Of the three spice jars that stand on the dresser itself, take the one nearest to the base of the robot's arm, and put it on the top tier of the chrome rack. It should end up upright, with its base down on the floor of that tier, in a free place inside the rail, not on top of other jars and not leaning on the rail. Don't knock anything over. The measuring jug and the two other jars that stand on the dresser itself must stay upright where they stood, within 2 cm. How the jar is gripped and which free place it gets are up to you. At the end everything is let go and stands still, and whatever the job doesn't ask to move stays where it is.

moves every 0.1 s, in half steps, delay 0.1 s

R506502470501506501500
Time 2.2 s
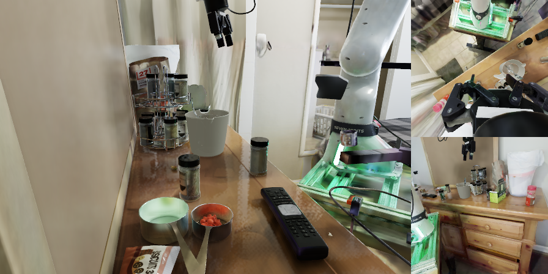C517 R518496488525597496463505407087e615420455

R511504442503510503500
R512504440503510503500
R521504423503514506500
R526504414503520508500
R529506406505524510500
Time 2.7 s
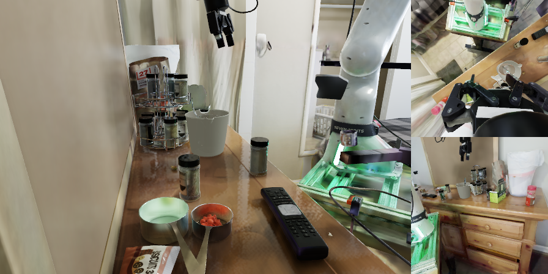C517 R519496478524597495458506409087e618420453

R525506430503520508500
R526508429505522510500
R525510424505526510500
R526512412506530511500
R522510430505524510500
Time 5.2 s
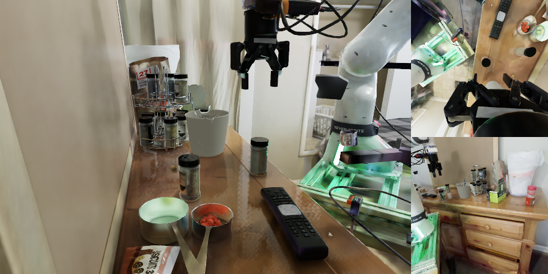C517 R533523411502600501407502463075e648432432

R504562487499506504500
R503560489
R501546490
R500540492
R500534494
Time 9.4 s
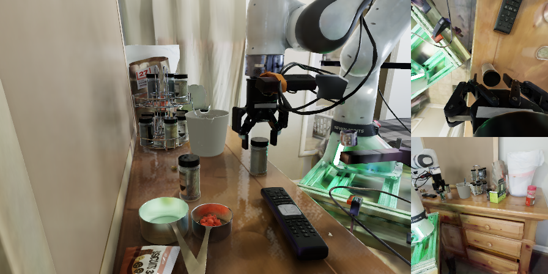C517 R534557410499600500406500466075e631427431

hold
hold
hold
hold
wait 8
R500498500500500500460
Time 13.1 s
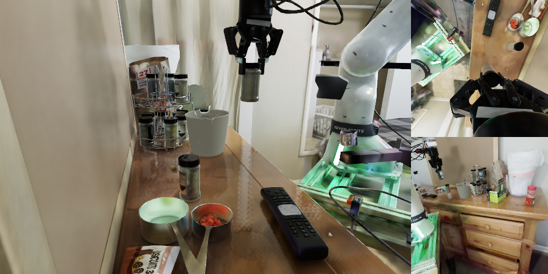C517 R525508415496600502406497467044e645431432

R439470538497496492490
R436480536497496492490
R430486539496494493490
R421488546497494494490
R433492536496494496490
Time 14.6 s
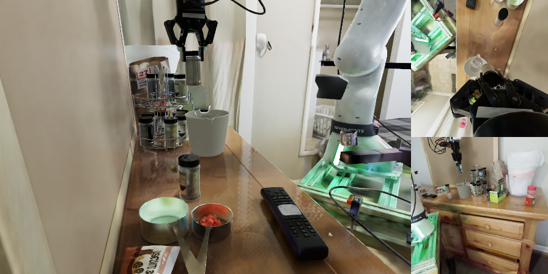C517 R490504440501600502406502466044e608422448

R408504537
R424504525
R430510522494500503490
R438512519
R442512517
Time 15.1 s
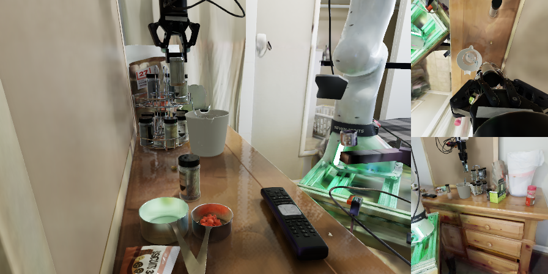C517 R478505447501600502406501466044e597422457

R448510514
R456508511
R463510507
R469512504
R472514504
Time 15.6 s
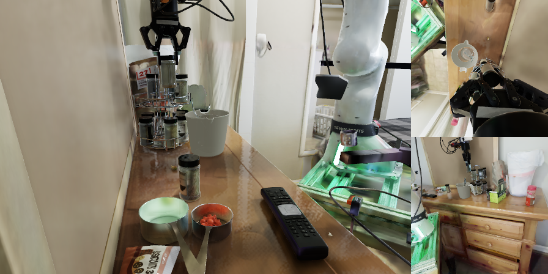C517 R473507450501600501406501466044e591424462

R473514502
R473516502
R475516501
R477512498
R480508495
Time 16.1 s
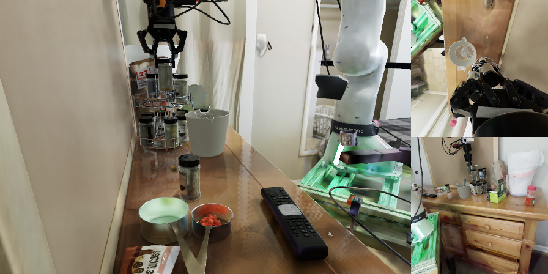C517 R470509451501600501406501466044e588425464

R484504493
R486502492
R488502492
R488502492
R490504493
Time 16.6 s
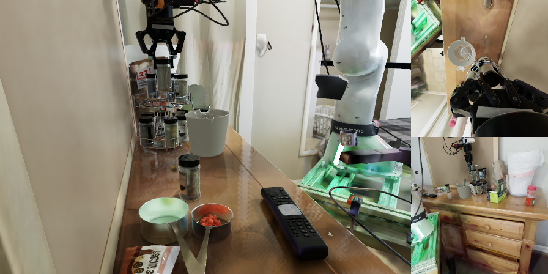C517 R469509451500600501406500466044e587425465

R493504496
R496502499
hold
hold
hold
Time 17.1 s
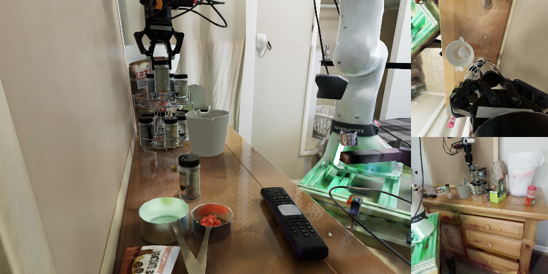C517 R468510451500600500406500466044e586426466

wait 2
R500504506
R500508511
R499514513
R499520513
R500532511
R502540513
R505538510
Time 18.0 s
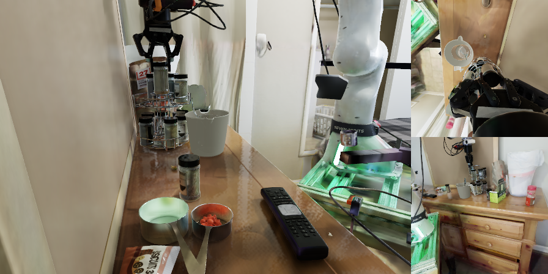C517 R467512451500600500406500465044e585426467

R506536511
R507532510
R507530510
R507528510
R507528510
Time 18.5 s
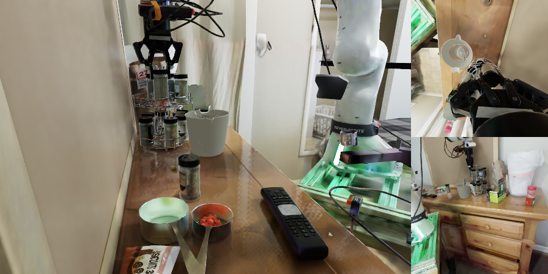C517 R467517451500600499406500465044e584427468

R507528510
R509524508
R509520508
R509518508
R509514508
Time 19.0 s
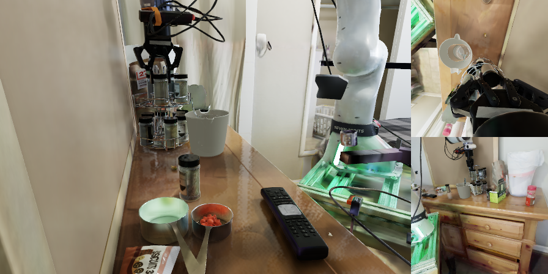C517 R467520451500600499406500465044e583427469

R509512508
R507510510
R507510510
R509508508
R507504504
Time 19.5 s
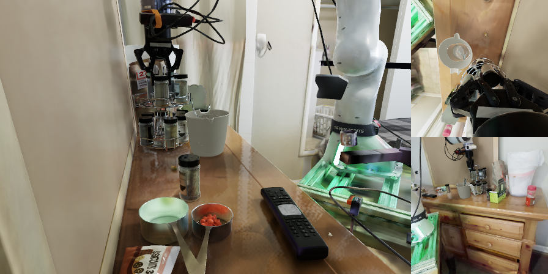C517 R467521452500600499406499466044e583427469

R507502504
R507502504
R507502504
R506502503
R504502501
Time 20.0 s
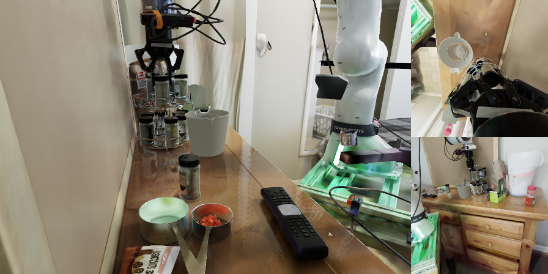C517 R468521452499600501406500466044e584427468

hold
hold
hold
hold
R500502500499500499519
R500502500499500499519
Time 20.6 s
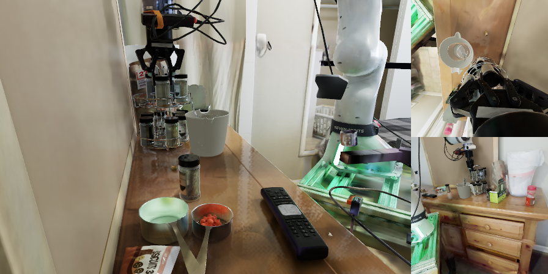C517 R468521452499600501406500466044e584426468

R500502500499500499519
R497500497499498499512
R493494493
R493492493
R493492493
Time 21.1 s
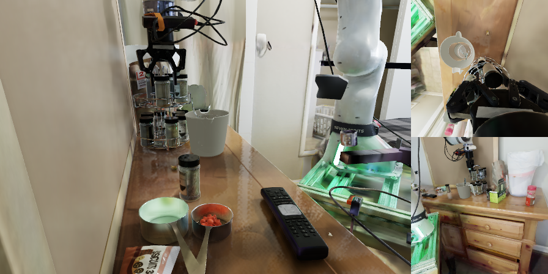C517 R469522453500600501406501466063e584427468

R493492493
R493494493
R494496495
R498498496
hold
R503484500
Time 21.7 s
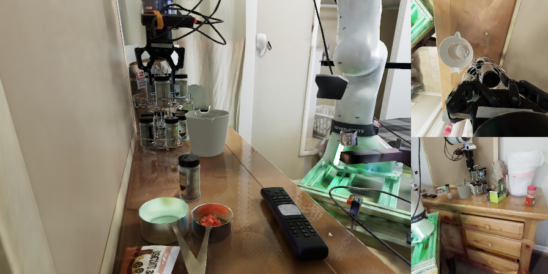C517 R468521452499600501406500465063e584427468

R503466500
R506440500
R507420498
R512412487
R518410478
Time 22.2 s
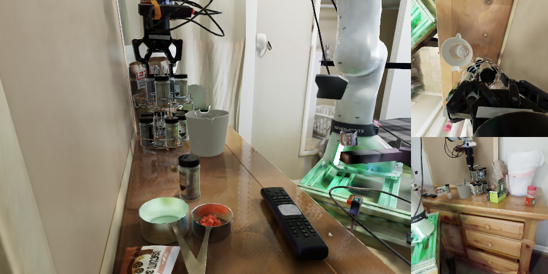C517 R466512452500600500406500465063e584426467

R523424470
R525440465
R522464477
R519482488
R517492500
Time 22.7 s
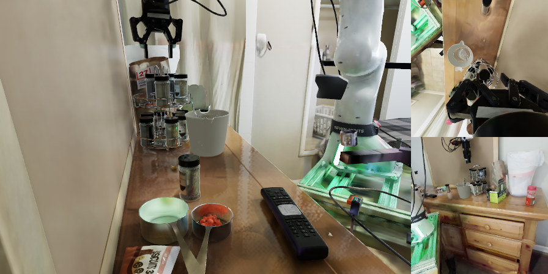C517 R468502446499600500407499463063e586425465

R514496502501506499500
R513496504501506499500
R513496504501506499500
R513496504501506499500
R511496505
R507498507
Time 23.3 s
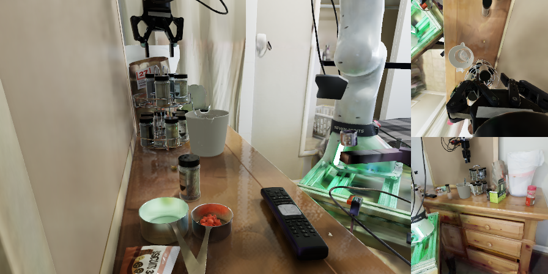C517 R469502445500600500406500465063e587425464

R504500507
R504504507
R503506503
R501506501
hold
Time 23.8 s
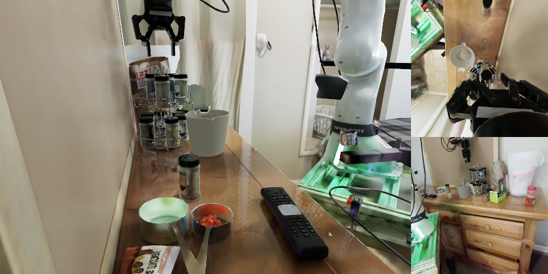C517 R470502446501600500406501466063e588425464

hold
hold
hold
hold
hold
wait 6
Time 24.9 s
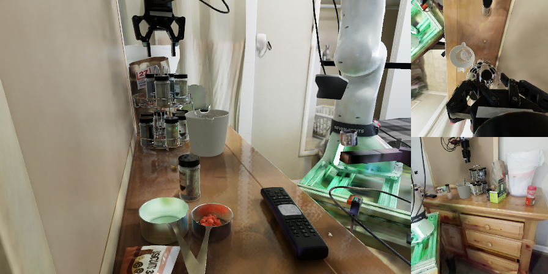C517 R470502446500600500406500466063e588425464

hold
hold
hold
hold
hold
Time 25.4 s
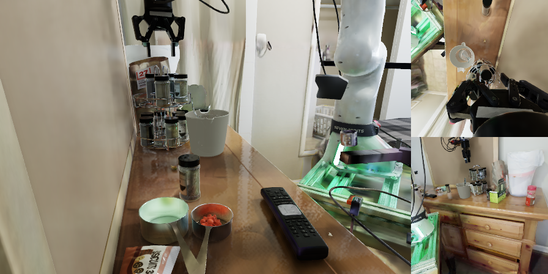C517 R469502446500600500406500466063e588425464

done
